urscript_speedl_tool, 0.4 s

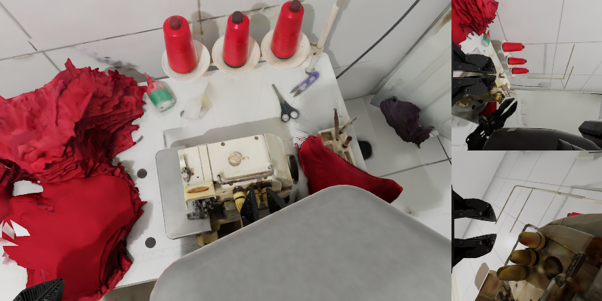R 62 585 100, -21 -57 80, -91 42 6, 25. L -256 532 -48, 63 9 77, 77 0 -63, 0. Camera 856, 0 95 30, 100 0 0

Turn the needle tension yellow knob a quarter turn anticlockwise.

speedl(in_tool([0.054, 0.085, -0.117, -0.25, 0.47, 0.34]), a=5) # right
rq_move(188) # right
speedl(in_tool([0.000, 0.000, 0.000, 0.00, 0.00, 0.00]), a=5) # left
rq_move(255) # left
